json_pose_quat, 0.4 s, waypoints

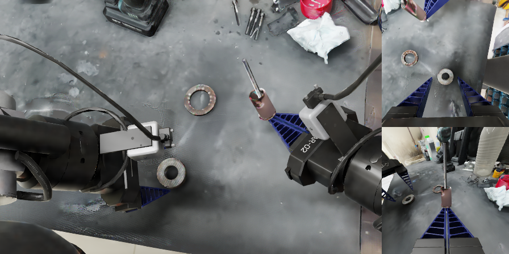R 347 -132 43, 54 77 -35, 78 -61 -15, 5. L 268 34 42, 9 -49 -87, -98 -18 0, 67. Camera 142 -181 717, 27 24 -93, 6 -97 -23
{"right": {"position": [0.347, -0.132, 0.043], "rotation": [0.302, -0.757, -0.320, -0.482], "gripper": 0.005}, "left": {"position": [0.268, 0.034, 0.042], "rotation": [0.165, 0.741, -0.620, 0.200], "gripper": 0.067}}

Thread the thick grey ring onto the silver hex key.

{"right": {"position": [0.346, -0.133, 0.043], "rotation": [0.302, -0.758, -0.320, -0.482], "gripper": 0.000}, "left": {"position": [0.266, 0.034, 0.020], "rotation": [0.165, 0.741, -0.619, 0.201], "gripper": 0.068}}
